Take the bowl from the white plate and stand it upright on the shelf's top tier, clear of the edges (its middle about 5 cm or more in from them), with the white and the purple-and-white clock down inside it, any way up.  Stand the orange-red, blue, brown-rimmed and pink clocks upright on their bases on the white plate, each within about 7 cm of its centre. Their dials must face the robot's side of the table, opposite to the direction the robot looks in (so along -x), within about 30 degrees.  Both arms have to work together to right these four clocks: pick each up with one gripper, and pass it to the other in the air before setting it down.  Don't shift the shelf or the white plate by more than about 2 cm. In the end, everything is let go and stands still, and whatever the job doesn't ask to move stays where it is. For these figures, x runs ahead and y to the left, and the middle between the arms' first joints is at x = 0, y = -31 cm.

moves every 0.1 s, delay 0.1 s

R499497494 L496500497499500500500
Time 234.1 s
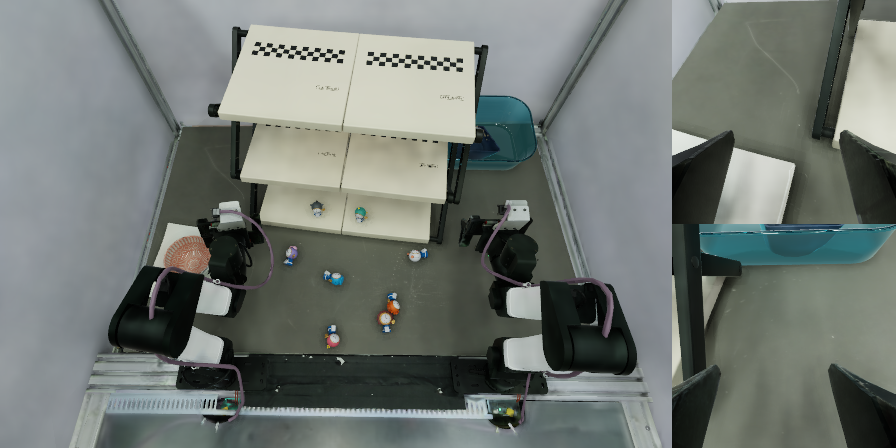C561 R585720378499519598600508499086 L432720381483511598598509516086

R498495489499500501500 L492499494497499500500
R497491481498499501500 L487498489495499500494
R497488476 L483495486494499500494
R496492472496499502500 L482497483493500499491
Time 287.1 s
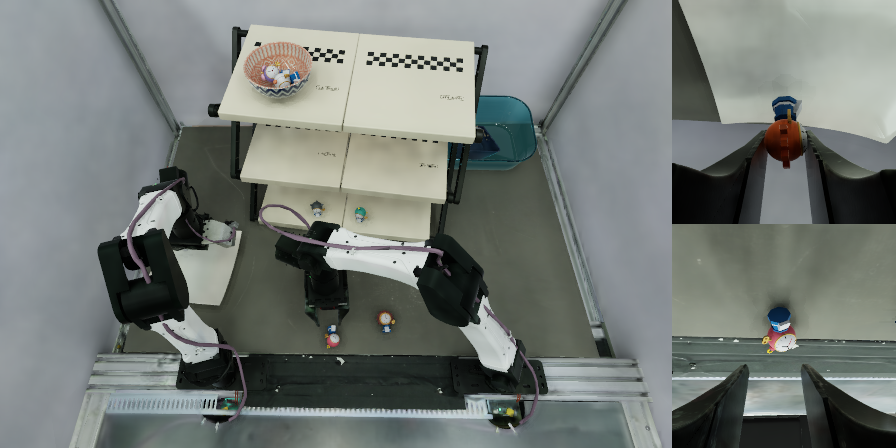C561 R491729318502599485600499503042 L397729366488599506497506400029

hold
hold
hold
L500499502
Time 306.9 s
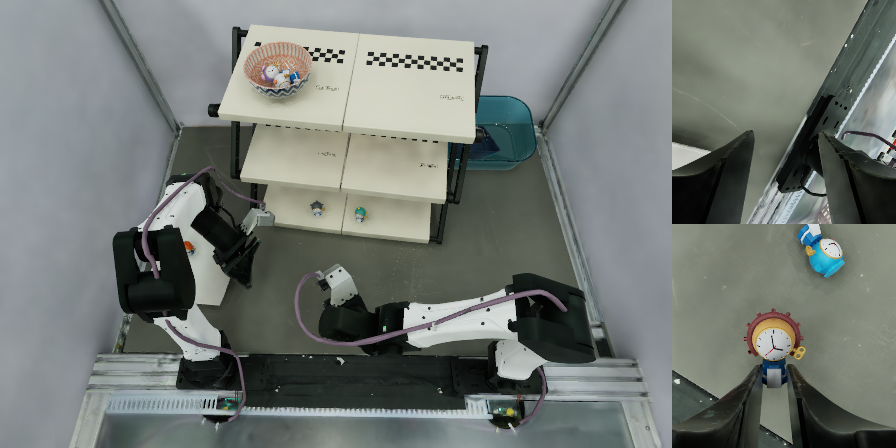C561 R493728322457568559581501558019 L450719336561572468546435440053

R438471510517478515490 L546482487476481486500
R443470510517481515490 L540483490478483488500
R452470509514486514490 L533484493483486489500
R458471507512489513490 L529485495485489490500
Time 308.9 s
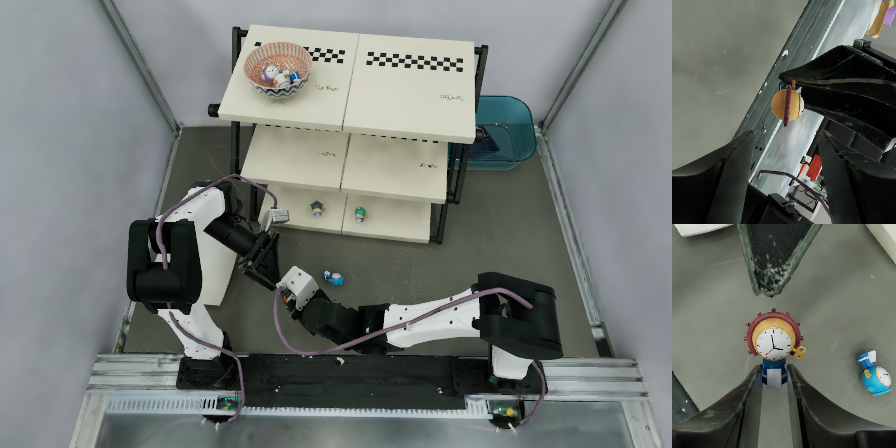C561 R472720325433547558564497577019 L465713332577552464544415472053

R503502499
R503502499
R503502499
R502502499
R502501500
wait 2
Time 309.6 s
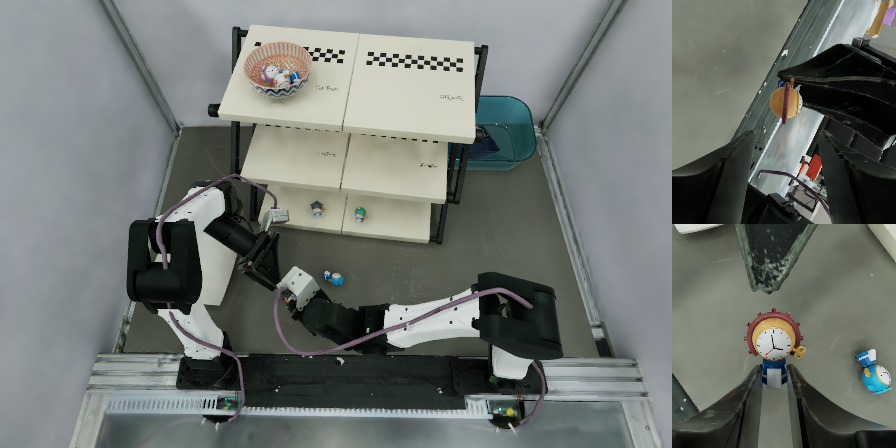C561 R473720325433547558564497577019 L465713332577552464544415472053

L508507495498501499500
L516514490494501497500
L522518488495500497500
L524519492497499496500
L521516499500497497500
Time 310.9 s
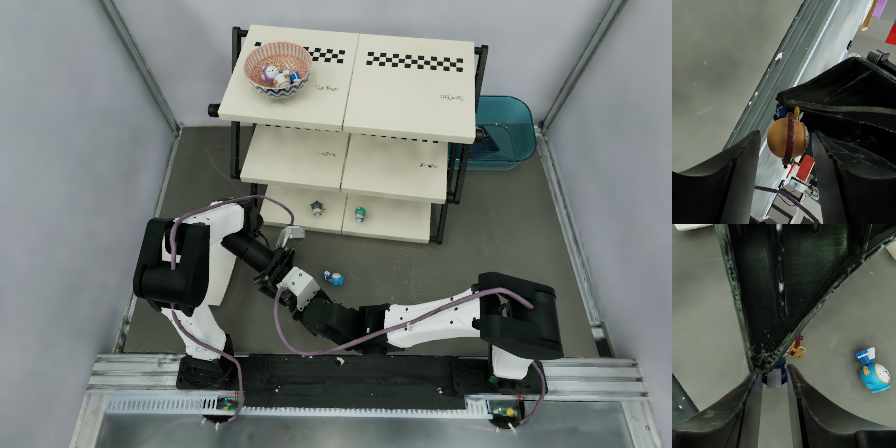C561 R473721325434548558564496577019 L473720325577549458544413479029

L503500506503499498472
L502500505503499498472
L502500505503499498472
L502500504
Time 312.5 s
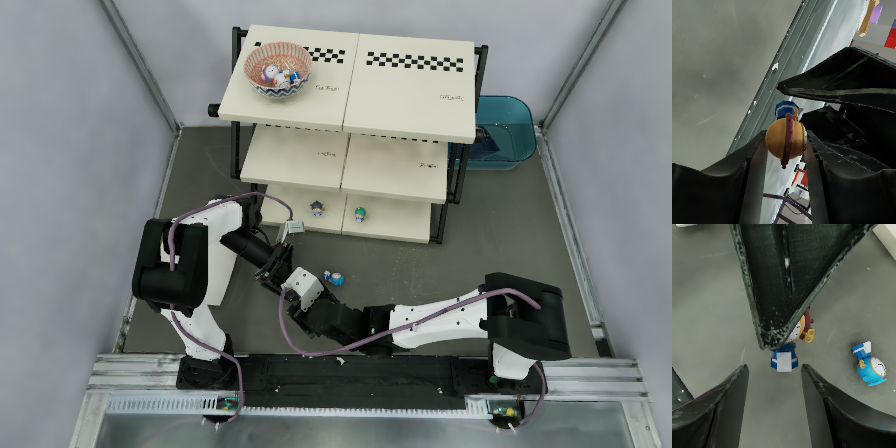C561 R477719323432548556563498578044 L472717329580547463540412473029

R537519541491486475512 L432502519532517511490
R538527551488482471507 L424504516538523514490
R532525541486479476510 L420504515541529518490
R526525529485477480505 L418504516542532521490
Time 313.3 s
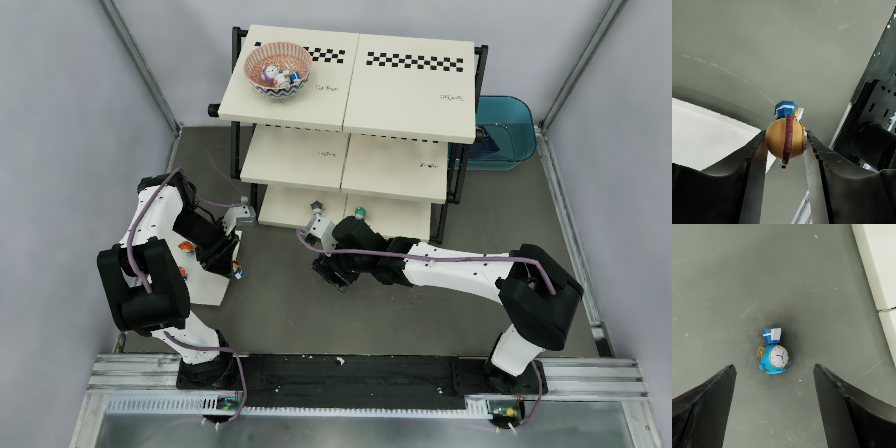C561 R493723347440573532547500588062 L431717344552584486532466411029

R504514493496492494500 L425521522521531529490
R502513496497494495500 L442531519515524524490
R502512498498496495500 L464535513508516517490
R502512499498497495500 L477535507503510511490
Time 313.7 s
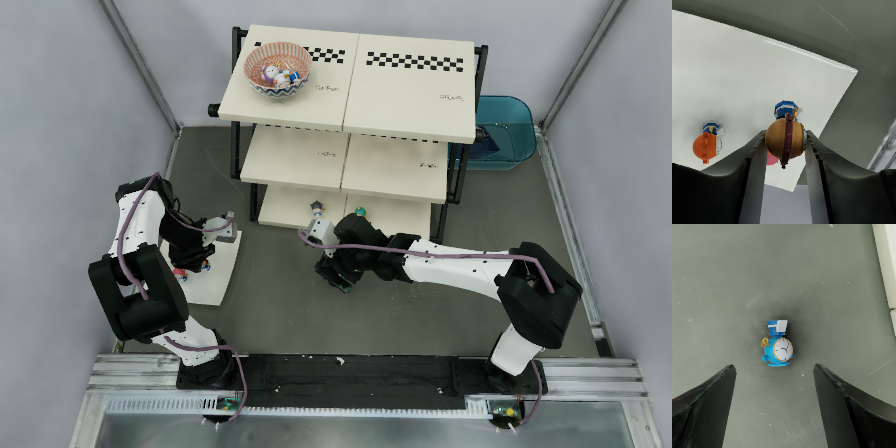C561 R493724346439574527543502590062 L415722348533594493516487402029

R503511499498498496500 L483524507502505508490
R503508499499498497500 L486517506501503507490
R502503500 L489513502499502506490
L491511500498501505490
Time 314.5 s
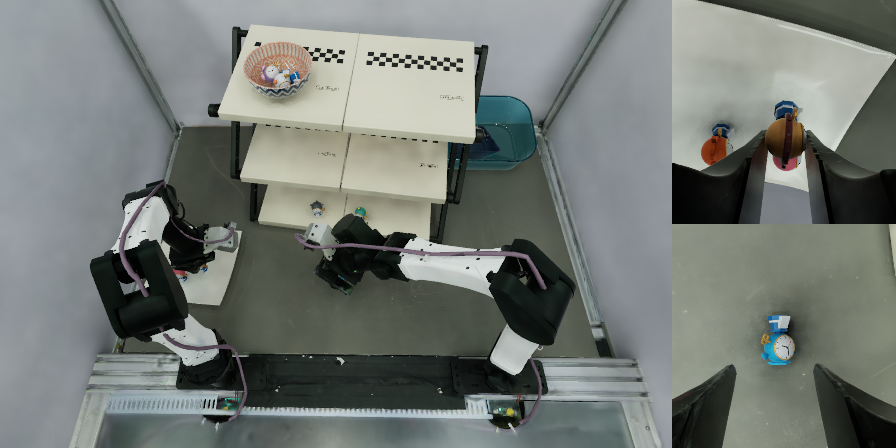C561 R494727345441577524540501592062 L412728350526596495510492401029

L497503500
hold
hold
hold
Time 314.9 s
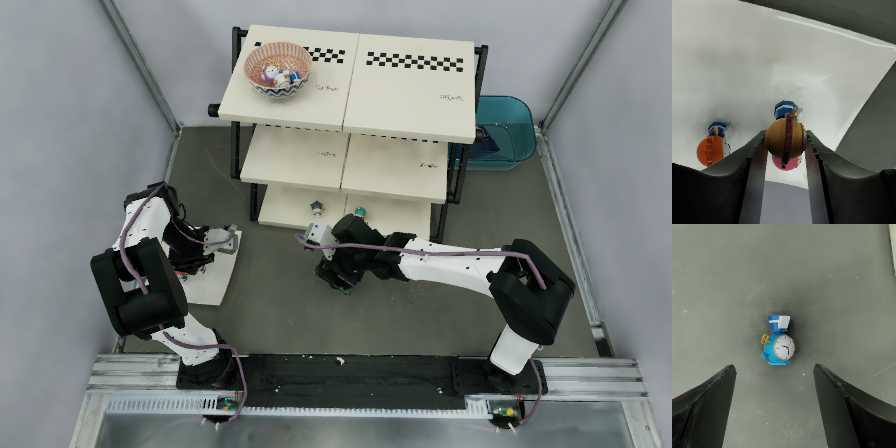C561 R494727345441577524540501592062 L410729350524597494510491401029

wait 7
R498511503 L501507499
R497522505 L501514499
R496530506 L501518500
R496533504 L500517503
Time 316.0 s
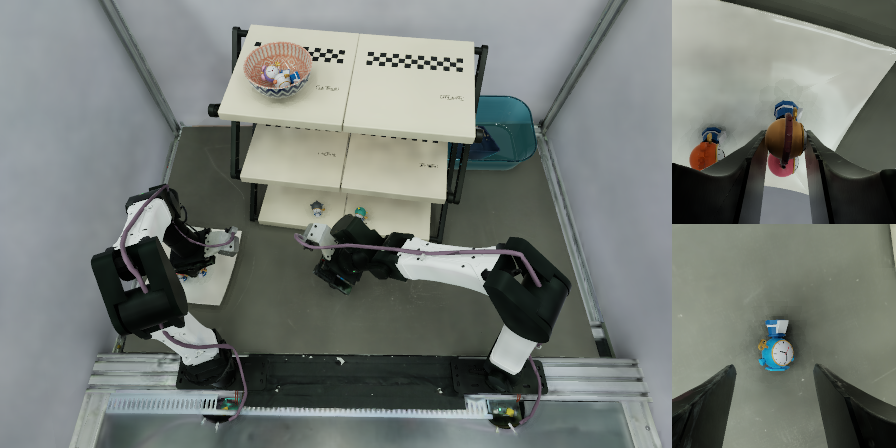C561 R493730346442577525540501592062 L411732349524597492510489401029

R498530500 L499513506
R498525499 L498510507503500500490
R499516499 L498506506
R500509498 L499503506
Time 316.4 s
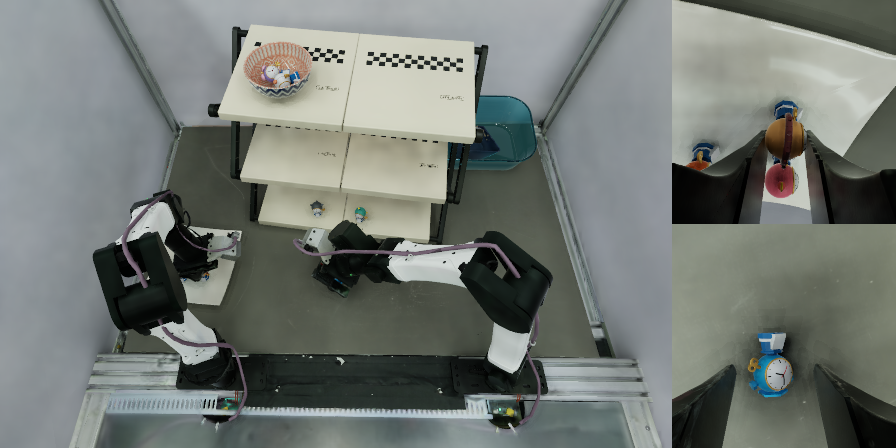C561 R492738348442578525541501591062 L411736349524597491510489401029

R501505497 L500501505502500500525
R503505496 L500501505502500500525
R504506495 L500501505502500500523
R505506495 L500501504
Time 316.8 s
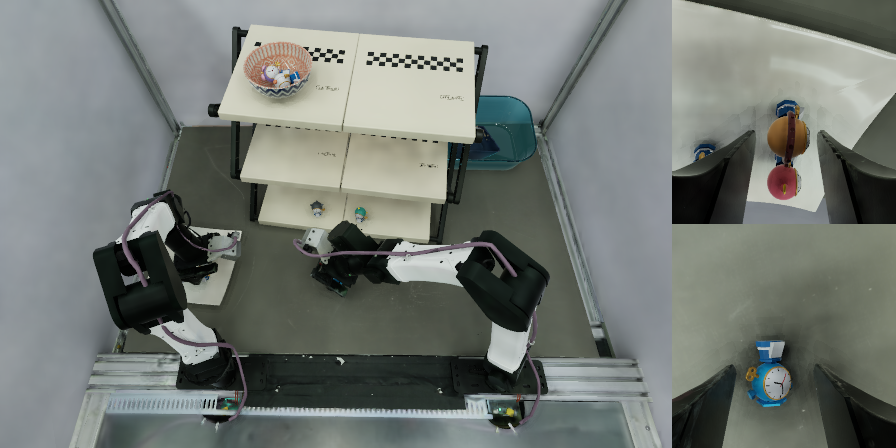C561 R491738348441577525541501591062 L410737349524597492510489401051

R504505495 L500500503
R502502497
hold
hold
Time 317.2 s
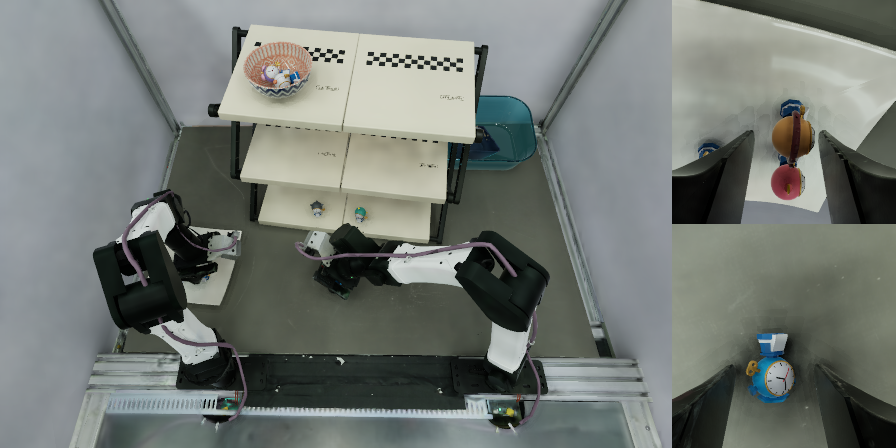C561 R492740347442577525541501591062 L410737350524597493510490401052

hold
R500499499500499500460 L501490500
R500499500500499500460 L501479500
R500499500500499500460 L501468500
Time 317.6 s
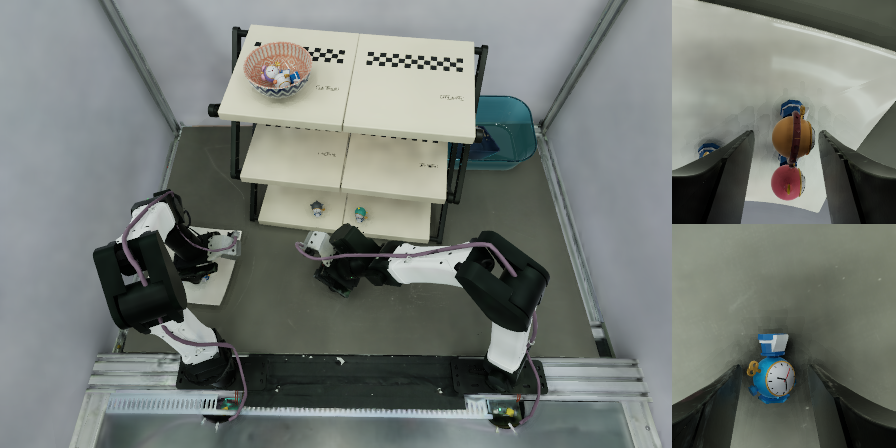C561 R492740347441577524540502592041 L410737350524597493510490401052

R500499500500499500472 L500457501
R500499500500500500472 L500457501
R500499500500500500472 L501460498
R505496497500494500490 L503472495
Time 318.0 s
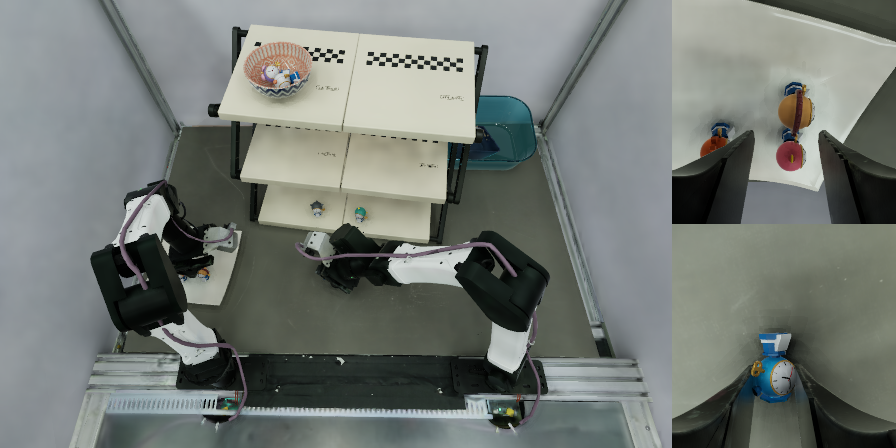C561 R492740347441577524539502592029 L410729351524597493510491401052

R509493494500488499490 L503481494
R517492489500477498490 L502486496
R524492484500470497490 L501487498
R529493480500464498490 L500487500
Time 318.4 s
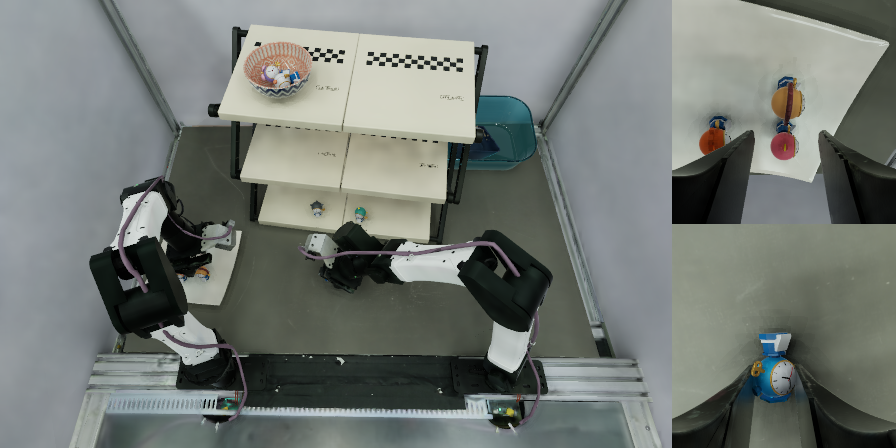C561 R495740346439578515525501597029 L410726350525596491510488401052

R530494476499460500490 L500487501
R528497474499461501490 L500488501503500501500
R525499474498463502490 L500492501
R520499476498469502490 L500497500
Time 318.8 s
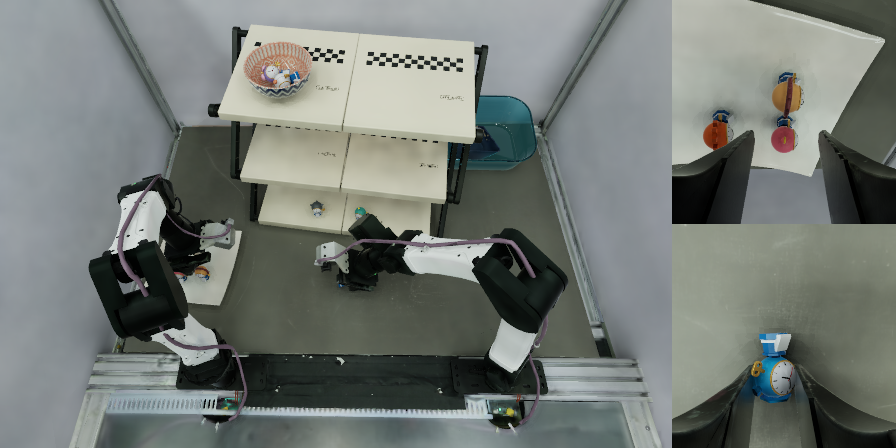C561 R502739342438578497497501600029 L410723350524597493510491401052

R515499479497475502490
R510498484497483502490
R506497488497490502490 L500502501
R503496491497494501490 L500502501
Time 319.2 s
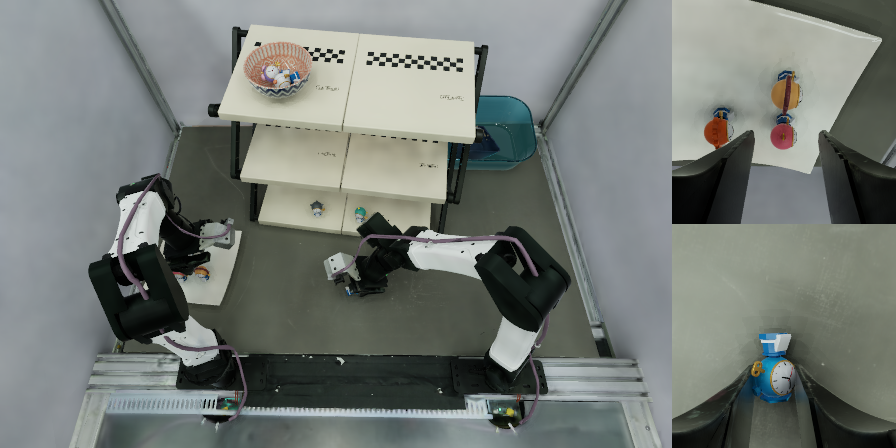C561 R506740338439577483474500596029 L411722350524597494510491401052

R502496492497497501490 L500502501
R503496493497498500534 L500502501
R502496494497499500534 L500502501
R502496495497499500531 L499502501
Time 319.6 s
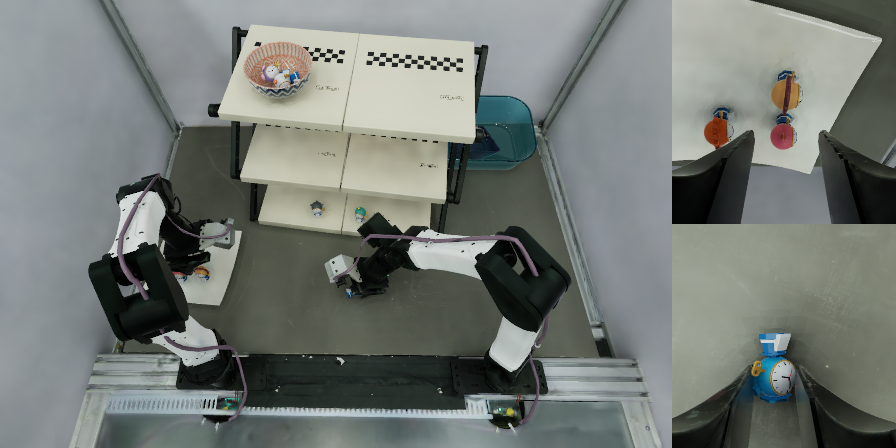C561 R507740337439577481471501596059 L411722350524597494510491401052

R501496497 L499502500
R500496499
R499496501
R498497502
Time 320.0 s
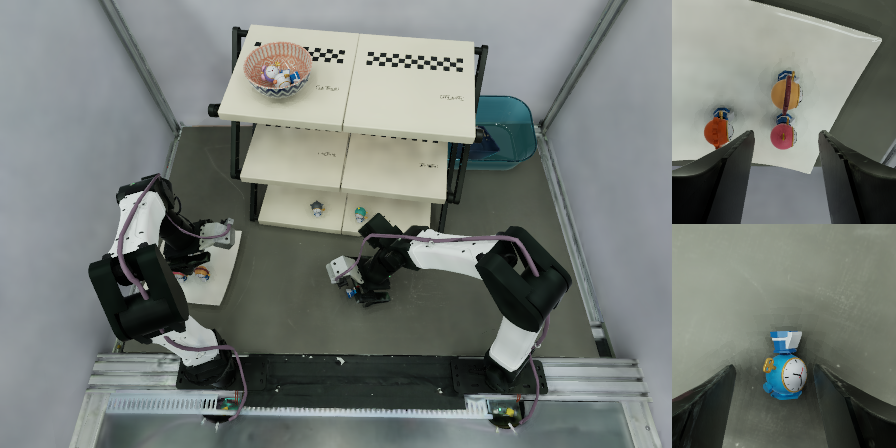C561 R507739335440577478471504596062 L411722350524597494510491401052

R498498503
R498499503
R500489503
R502478503
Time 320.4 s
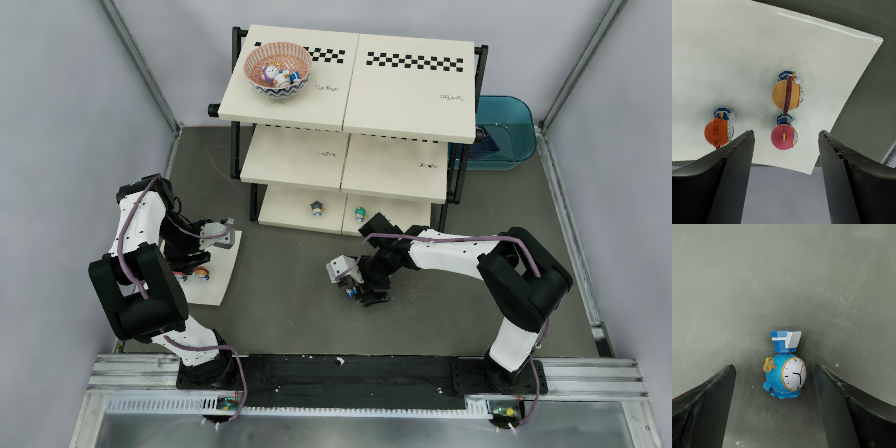C561 R507739335439577479471504596062 L410722350524597494510491401052

R503468503501501497500
R504462502500501494500
R502474498499501483500
R502491494498502472500
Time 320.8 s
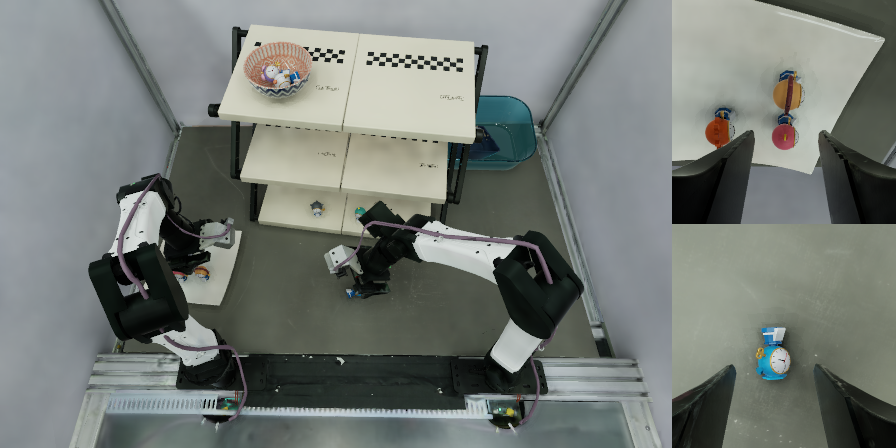C561 R505726339438576481471501596062 L410722350524597494510491401052

R503507490500503462494
R506522486500504455494
R512528487503505451492
R515524491507505451500
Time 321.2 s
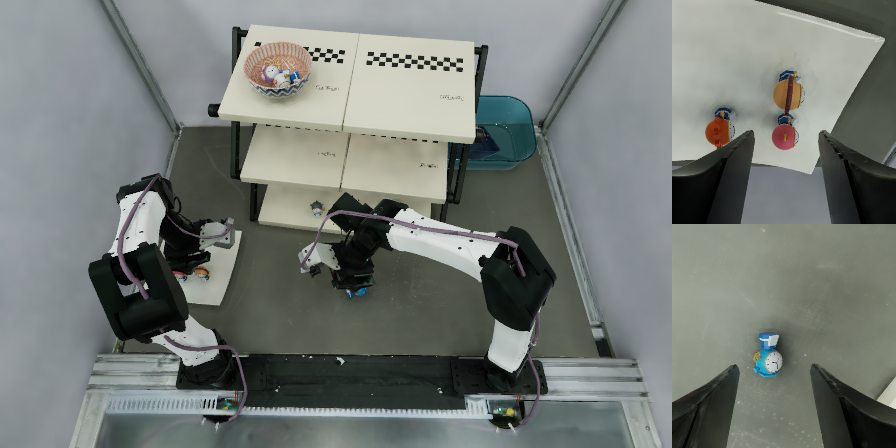C561 R499724337462591481470507595056 L410722350524597494510491401052

R515519494513504452494
R516516495516503453500
R518513496518501457495
R519511498518500461500
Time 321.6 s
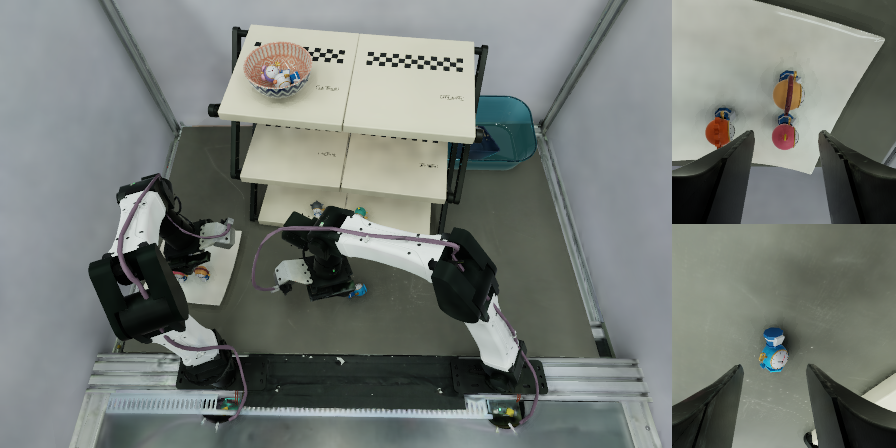C561 R495727335495600491472507596050 L410722350524597494510491401052

R521509500517500466500
R520506502516499471500
R519506503513500478500
R518505503509500483500
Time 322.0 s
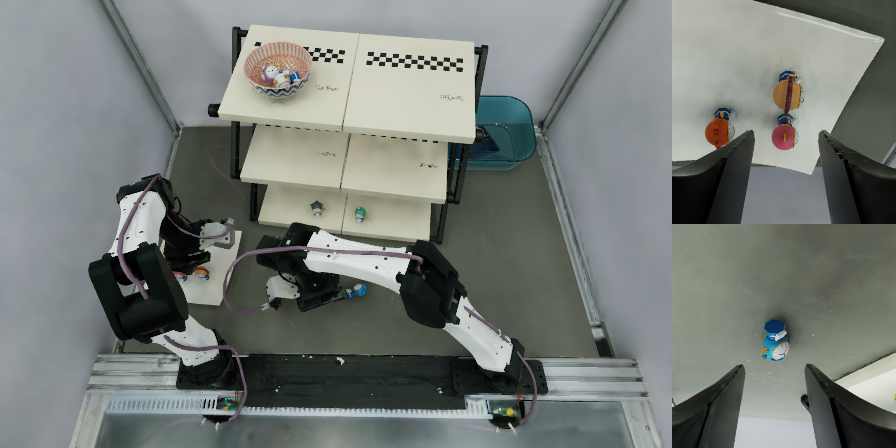C561 R495728334515599501471503596048 L410723350524597494510491401052

R516505503507500487500
R512506503506500490500
R510508502505500491500
R510508502505500491500
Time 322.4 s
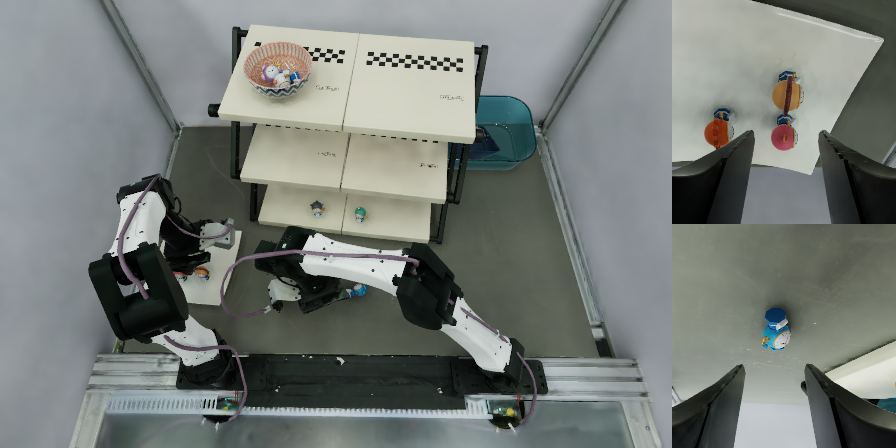C561 R497728334520598505472501596048 L410723350524597494510491401052

R509508501504500492500
R507506500503500494500
R504503500502500496500
R503500500
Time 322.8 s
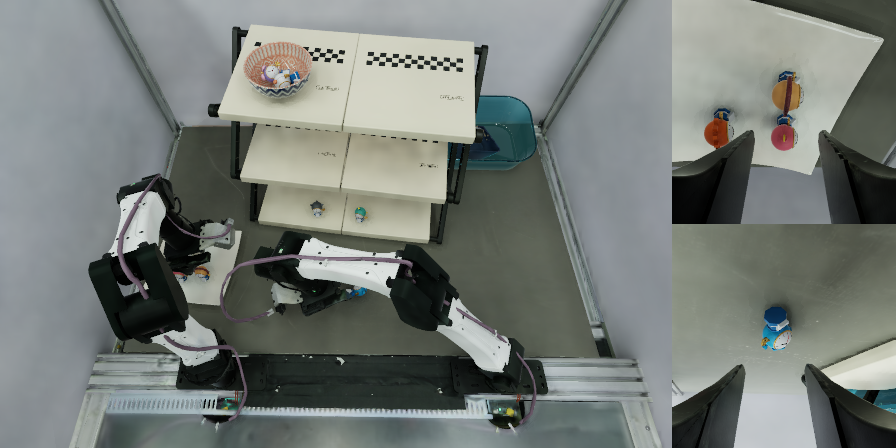C561 R499730335527596508472500596048 L410723350524597494510491401052

R502501500
hold
hold
hold
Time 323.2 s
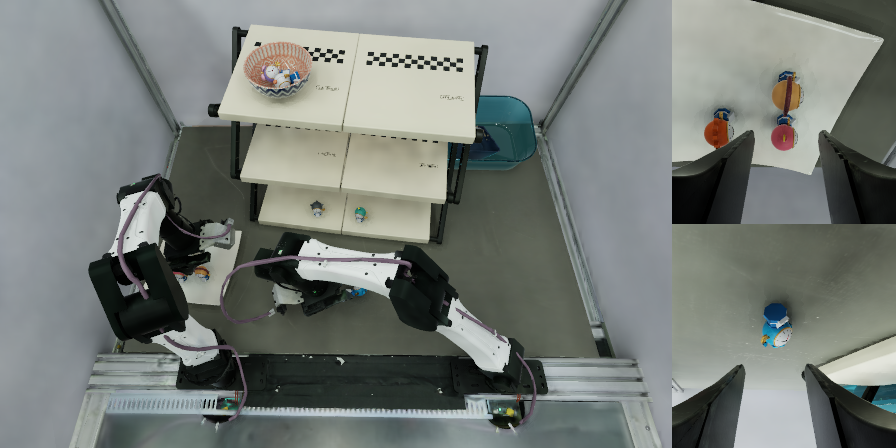C561 R500730335528596509472499596048 L410723350524597494510491401052

R499503500497500505500 L503499499501498501500
R499506500495500509500 L506498497501496502500
R499509500492499517500 L509496495502493504500
R493505502491498526500 L510492495504490506500
R486498506492498533500 L514487495507488508500
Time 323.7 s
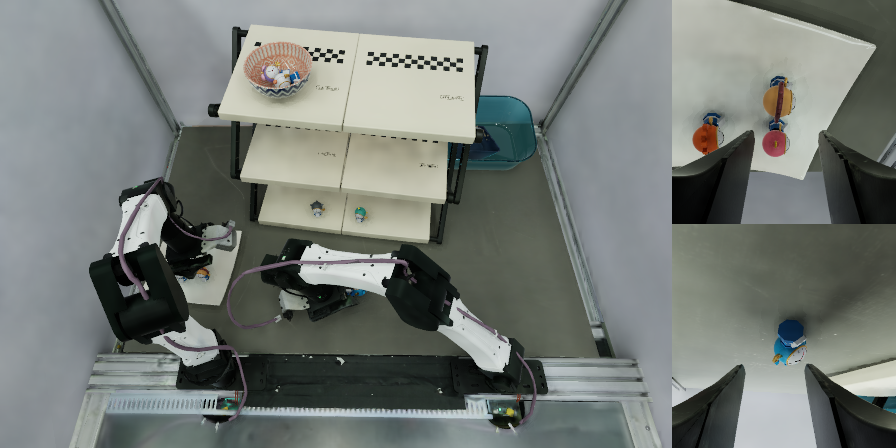C561 R505737332528596502472506596048 L412724348524597493514489402052

R478496509494497537500 L514486494508486509500
R474503508496496532500 L515486492509484509500
R474511506497496526500 L515487491509481509500
R474514506498496519500 L515487491510480508500
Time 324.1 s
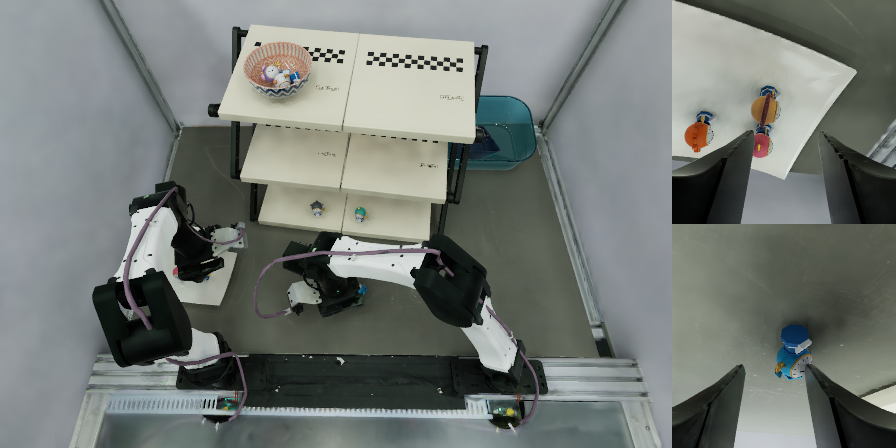C561 R505738333507600498471504596048 L418721344520598502525497403052

R479517504498497515500 L515487491511478507500
R482509504499497512500 L515487491512477506500
R485504505499498510500 L516488492513477504500
R487499505499498509500 L516488492513477502500
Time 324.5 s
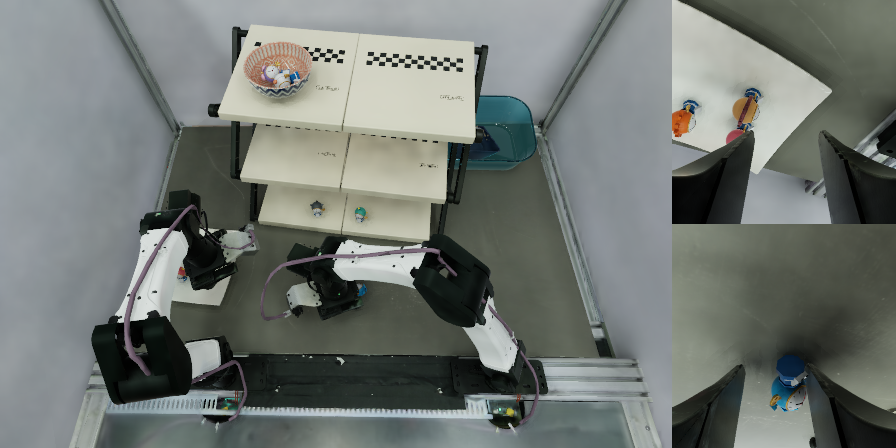C561 R503743333501600498469502595048 L425718339515598513540506409052

R488498504499499508500 L516488493513476500500
R490498504499499507500 L516488494513476498500
R491498504499499506500 L516488495514476497500
R493497503499499505460 L517488495514477495500
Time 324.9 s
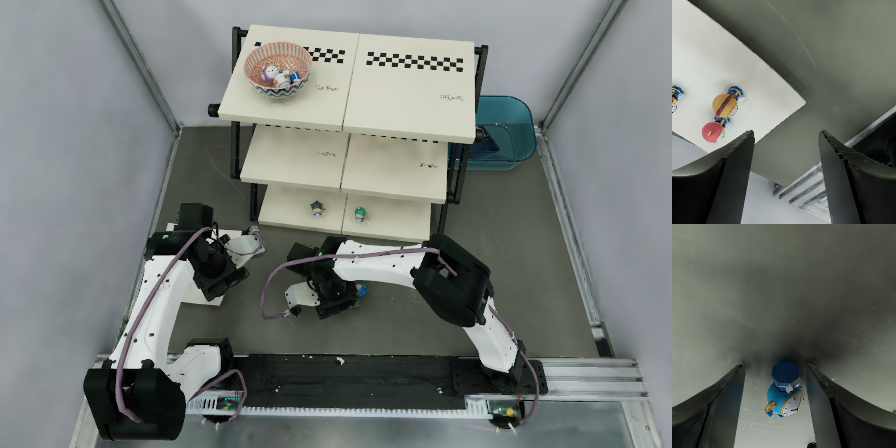C561 R501743333498600498469502595048 L430716335514596523554512417052

R495497502499499504460 L517488496514477494500
R496496501500499503464 L517488498513478492500
R498496500500499502481 L517489499513478491500
R498496500500499502481 L518489500512479490500
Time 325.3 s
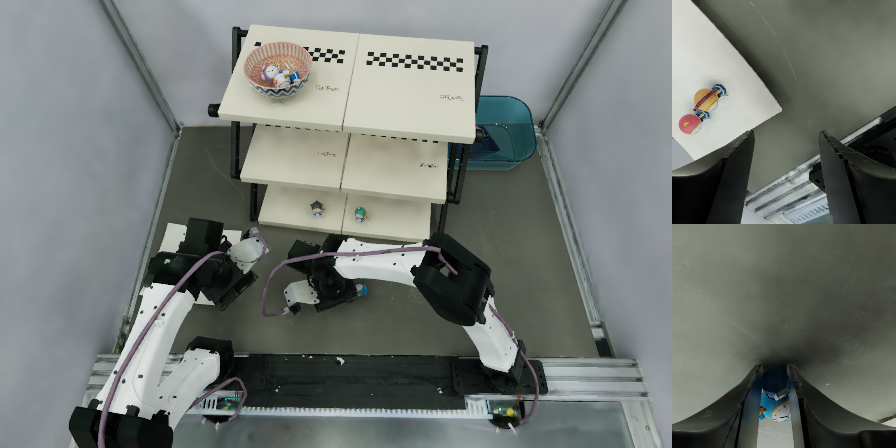C561 R500743334496600497468502595020 L437714330516592535569515429052

R498496500500500502481 L519489501513479489500
R498482500 L519488502512480488500
R498468500 L519487503512480487500
R497454500499513502490 L519487505512480486500
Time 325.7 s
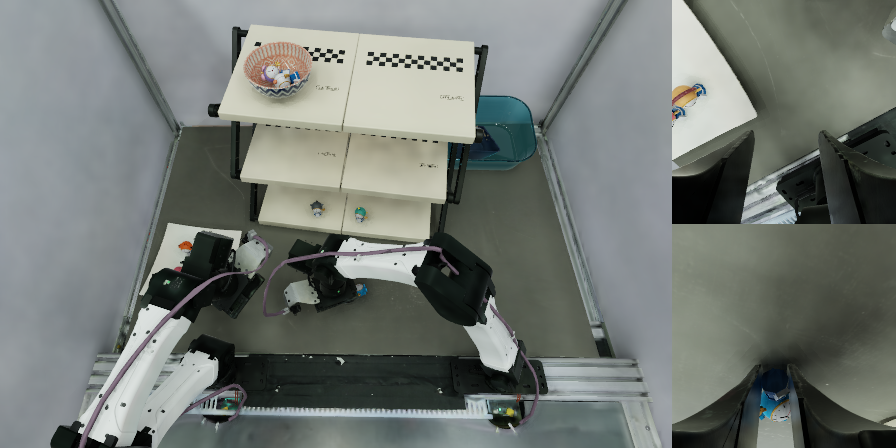C561 R500742334494600496468502595020 L443712327521587544579512440052

R495445500498525503490 L520487506511481485500
R496454497495540503490 L521488507511481484500
R500468494492549502490 L521486509511481484500
R502481491488555501490 L522485510510482483500
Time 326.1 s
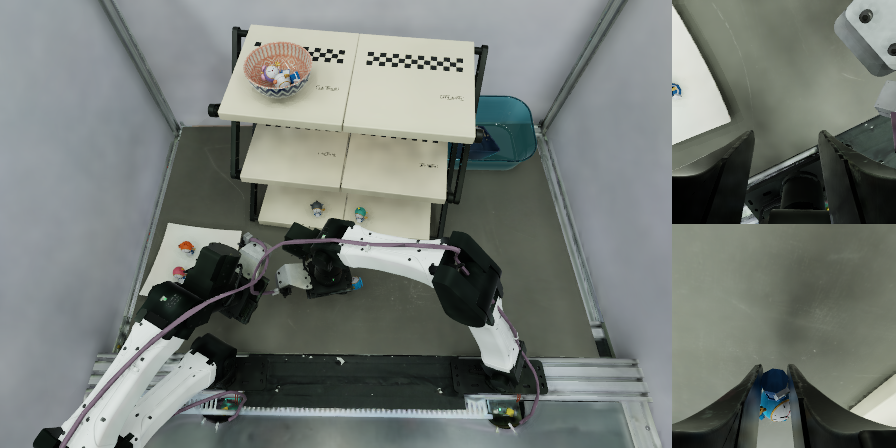C561 R496729335486599497486501599020 L449711324525583549585505448052

R500486490487557501490 L523484512510482483500
R496484491487558502490 L525484513510483482500
R491482492487559504490 L527484514510483481500
R489480493486559504490 L531483516509484479500
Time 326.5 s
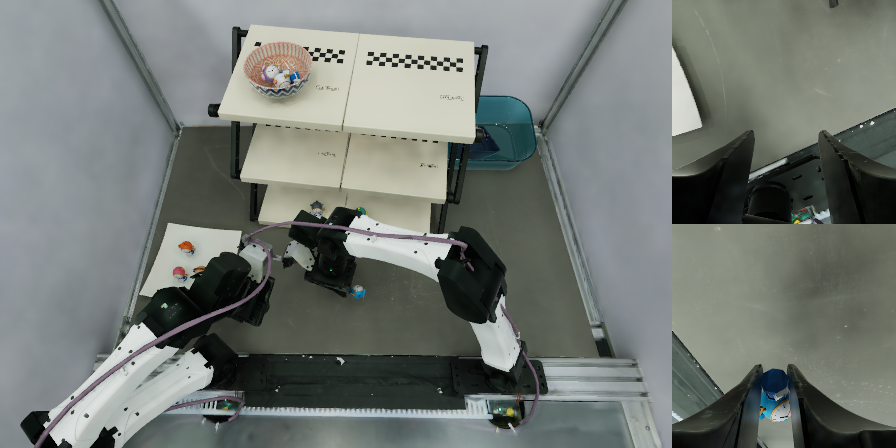C561 R497727334484598493535513593020 L455710323530579553590495456052

R488481494486559505490 L534482518509483478500
R488484494484558504490 L537481520508484478500
R489487494483558503490 L538481521507485478500
R487488496481558503490 L536482522506486479500
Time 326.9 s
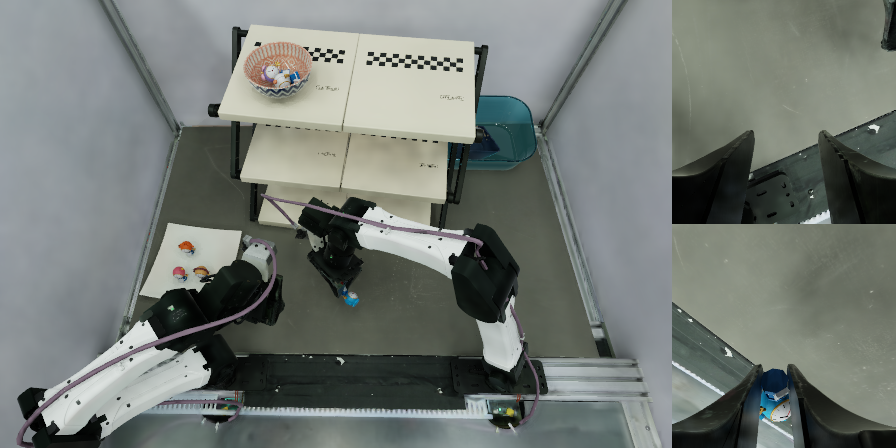C561 R495722333475596491575525561020 L464709323537574556591482463052

R486488498481558503490 L535482522506487480500
R486487502480557503490 L533482520507489481500
R485486505479557503490 L531481518507490482500
R485485510478556503490 L528481517506491484500
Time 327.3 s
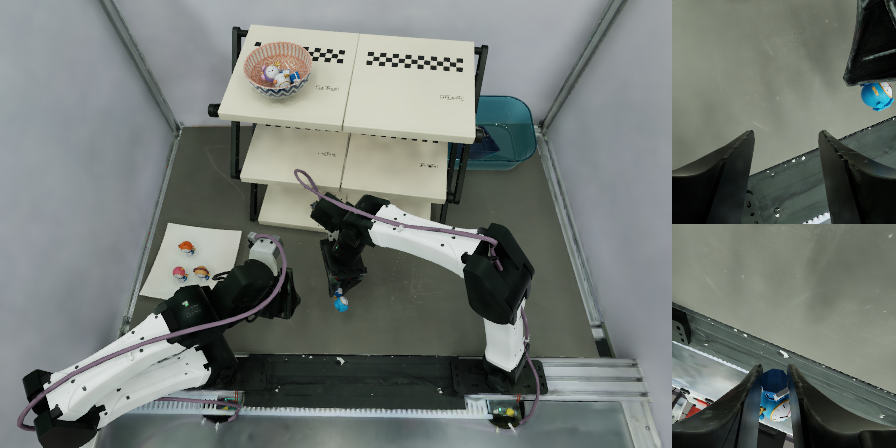C561 R494720332468594490594533511020 L472708325541570558591471471052

R485486514477555503490 L525481517506492485500
R485487520478551503490 L521482516506493486500
R486489524479546503490 L519483515506493487500
R488491523483537502490 L517483513506494488500
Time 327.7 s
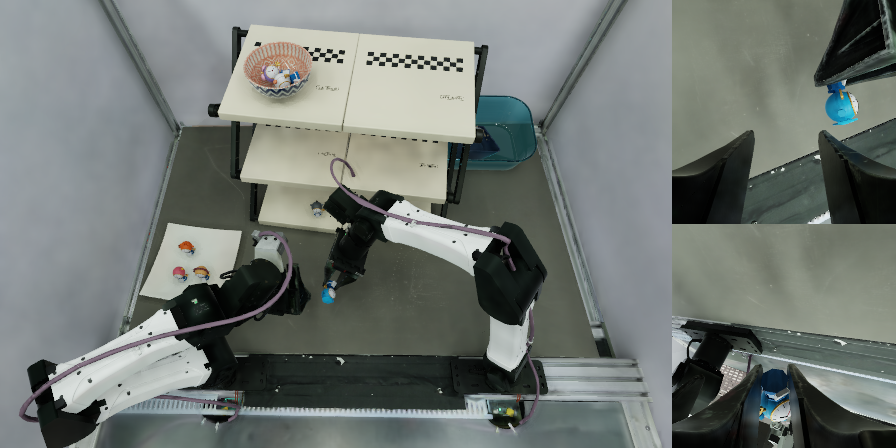C561 R492716337459591489583532455020 L477707327545566560589463475052

R491493519486530502490 L517483512506495489500
R493496511490520501490 L514484511506495491500
R494497506494512500490 L511485511506496492500
R496499503496507500490 L509485511506496493500
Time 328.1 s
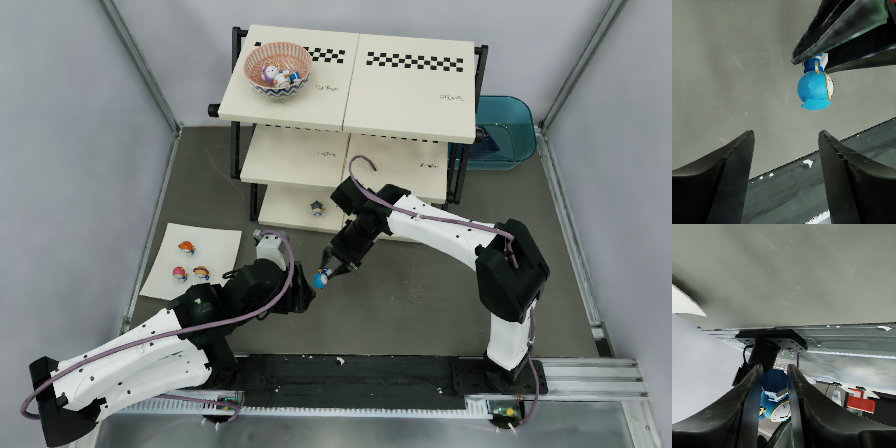C561 R490715342455589490571528435020 L479707327547565560588459476052

R497500502497505500490 L507486511506496493500
R497500502498504500490 L507486510506496494500
R498500502498504499490 L506486510506496494500
R498501502499503499490 L506487510505496494500
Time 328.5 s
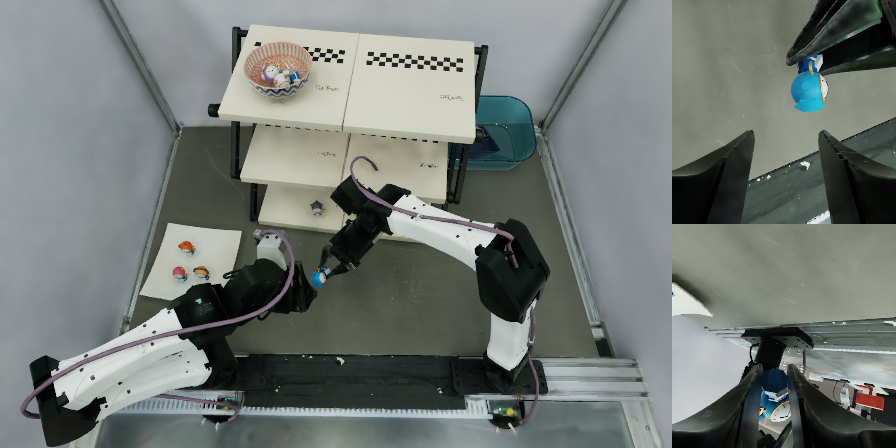C561 R490714342455589490569527433020 L480706328547563562587458476052

R499501501 L505489507504497496500
L503492504503498497500
L501495502
L500497501
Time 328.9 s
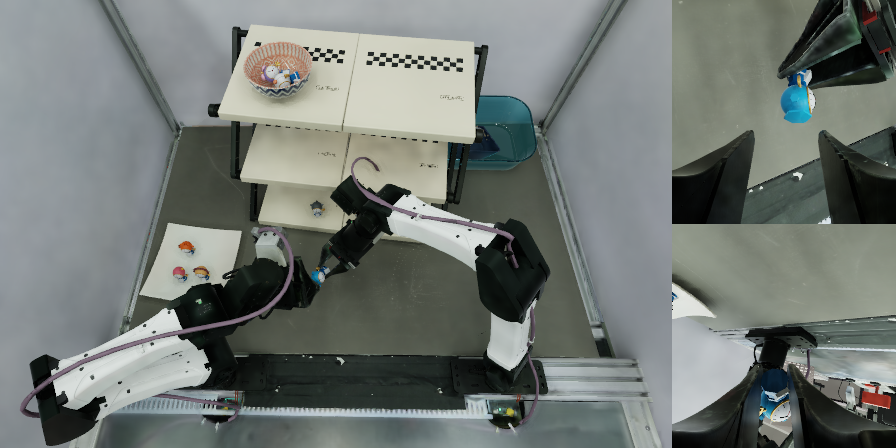C561 R490714342455589489568527431020 L481704330548559565587456477052

hold
hold
hold
L503502501500497495500
L506504503500494490500
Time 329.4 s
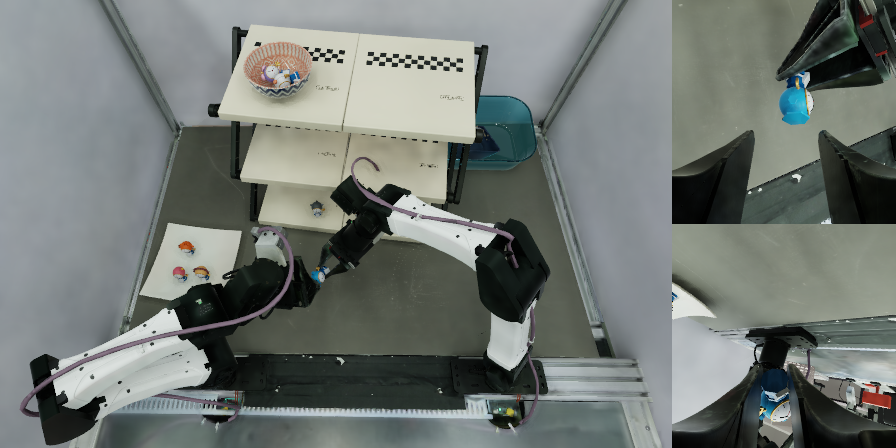C561 R490714342455589489568526431020 L482703330548559565586455477052

L510509507500490485500
L513512510500488481500
L515511514501490484500
L516508518501492487500
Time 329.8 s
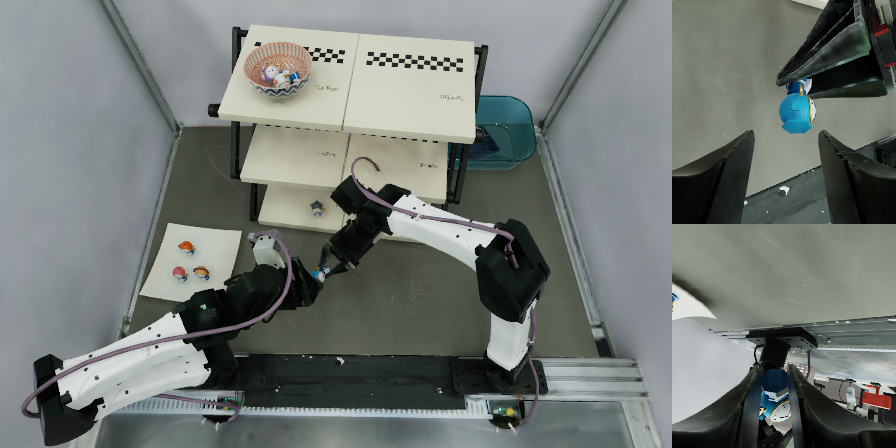C561 R490714342455589490568527431020 L484707332549553570582444486052

L515503518501496491500
L513504517501497494500
L508504511501499496500
L506503504
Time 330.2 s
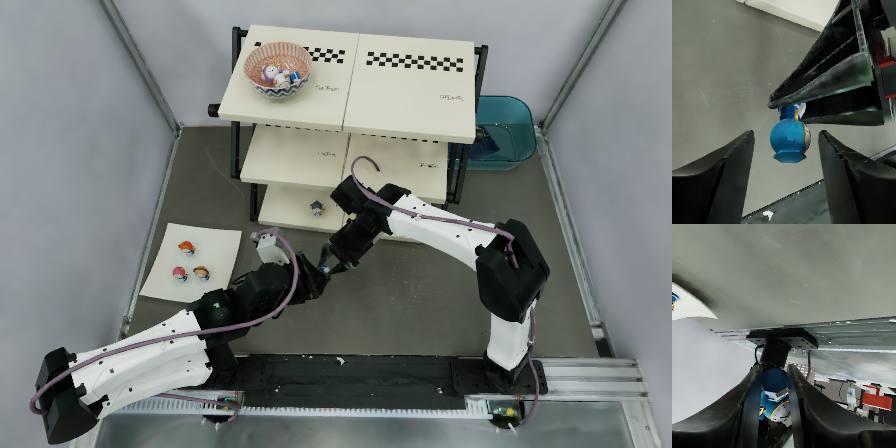C561 R490714342455589490568527431020 L488708337548549573579439488052

L504503500
L502503499
L501504498498502500460
L500505498498501500460
